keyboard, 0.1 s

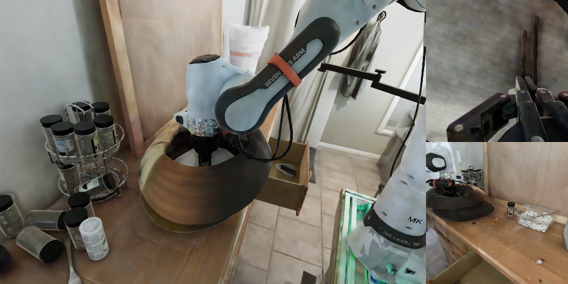R 5 467 542, 5 100 1, 7 1 -100, 5. Camera 789, 3 53 85, 100 -6 0

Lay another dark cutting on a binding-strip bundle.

> r18 x4
